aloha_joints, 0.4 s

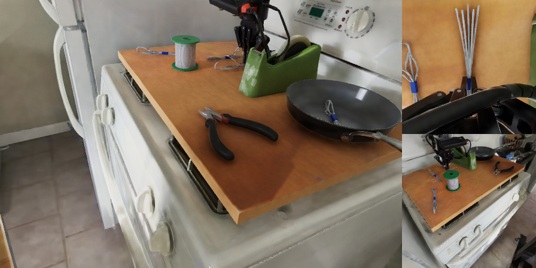R joints 12 44 -6 -61 3 109 20, 766 114 85, 6 0 -100, -24 -97 -2, 8. Camera 175 -368 336, 55 62 -56, 77 -64 5
[0.207, 0.765, -0.098, -1.070, 0.058, 1.901, 0.350, 0.09]

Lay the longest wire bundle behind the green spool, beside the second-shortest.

[0.230, 0.787, -0.129, -1.046, 0.062, 1.897, 0.352, 0.00]
